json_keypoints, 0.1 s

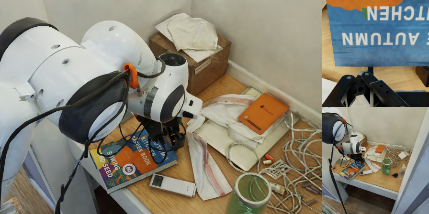R 570 182 14, -1 -1 -100, 11 99 -1, 66. Camera 169 -361 915, 38 56 -74, 83 -56 0
{"arm": {"points": [571.3, 183.6, 133.7, 564.8, 139.6, 14.2, 574.3, 225.1, 13.2]}}

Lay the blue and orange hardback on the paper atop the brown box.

{"arm": {"points": [552.8, 182.9, 137.4, 548.0, 140.0, 17.5, 557.5, 225.6, 17.4]}}
